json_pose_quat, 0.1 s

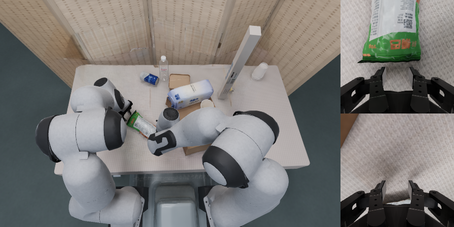R 345 77 34, -1 20 -98, -82 56 13, 40. L 477 286 31, -13 -16 -98, -83 55 1, 40. Camera 45 13 1062, 40 0 -92, -1 -100 -1
{"right": {"position": [0.345, 0.077, 0.034], "rotation": [0.041, -0.459, 0.883, 0.093], "gripper": 0.040}, "left": {"position": [0.477, 0.286, 0.031], "rotation": [0.094, 0.471, -0.876, 0.042], "gripper": 0.040}}

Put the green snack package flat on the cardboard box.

{"right": {"position": [0.357, 0.089, 0.026], "rotation": [0.050, -0.465, 0.880, 0.087]}, "left": {"position": [0.479, 0.279, 0.023], "rotation": [0.093, 0.467, -0.878, 0.048]}}
